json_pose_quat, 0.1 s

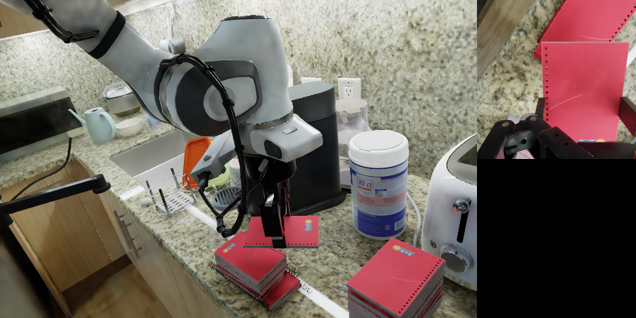R 577 12 137, 0 0 -100, 77 63 0, 76. Camera 302 -333 498, 48 76 -43, 77 -60 -20
{"arm": {"position": [0.577, 0.012, 0.137], "rotation": [0.002, -0.429, -0.903, -0.001], "gripper": 0.076}}

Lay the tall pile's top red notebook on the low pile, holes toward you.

{"arm": {"position": [0.553, 0.042, 0.136], "rotation": [0.002, -0.508, -0.861, -0.001], "gripper": 0.036}}
